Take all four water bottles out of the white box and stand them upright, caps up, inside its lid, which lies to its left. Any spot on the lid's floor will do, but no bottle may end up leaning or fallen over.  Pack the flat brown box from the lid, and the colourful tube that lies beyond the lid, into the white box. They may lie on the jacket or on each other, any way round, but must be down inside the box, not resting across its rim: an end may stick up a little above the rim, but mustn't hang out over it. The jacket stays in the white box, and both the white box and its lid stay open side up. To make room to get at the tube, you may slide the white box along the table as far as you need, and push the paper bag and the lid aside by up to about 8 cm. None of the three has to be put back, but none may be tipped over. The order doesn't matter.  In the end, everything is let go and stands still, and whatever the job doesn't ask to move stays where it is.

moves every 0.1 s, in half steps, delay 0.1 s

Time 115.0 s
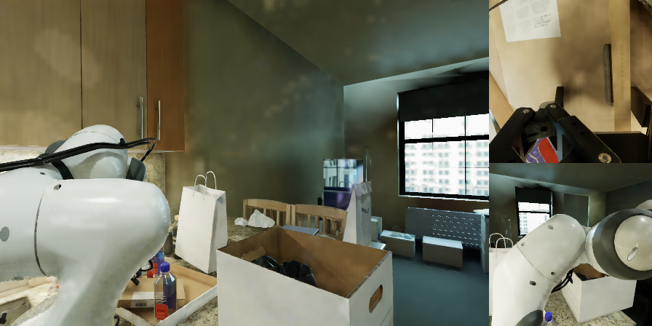C500 R397621482564576510425565489066e417504397

R498496499500498500460
R494488499500498500460
R490480498499498502460
R485470493498500504460
R478460490498500504460
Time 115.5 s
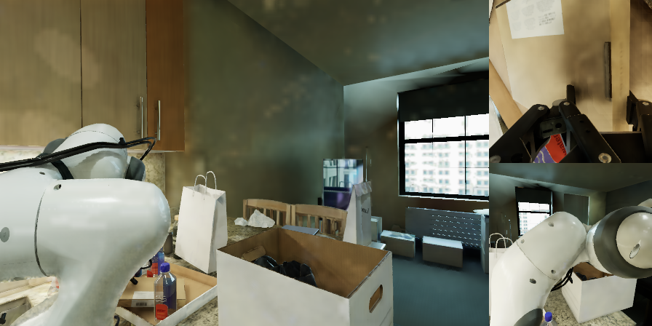C500 R397618482565575510426566488046e417503396

R474440486500500504460
R472424480499500506460
R472404474499500506460
R475390469497502505461
R483396470495502520464
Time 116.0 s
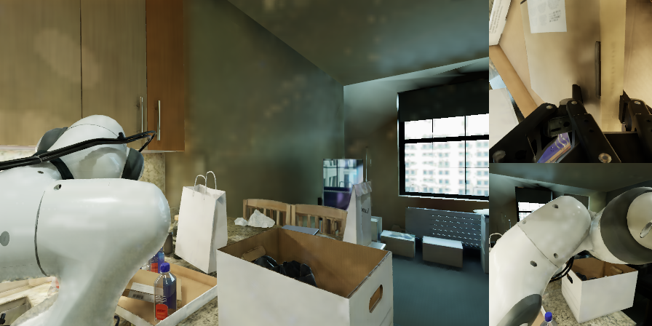C500 R394606483565575511426566489034e417496395

R491408472492502532468
R501422474491500542470
R507432479491500549473
R517430473492498551474
R521424464491496553475
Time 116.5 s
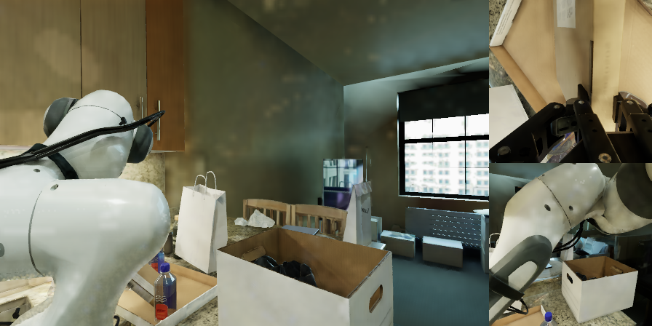C500 R393589482553585508416553486024e425480391

R533414447492492549476
R546406435492490545477
R553400428495490540480
R565390427496488533480
R566376434501492527480
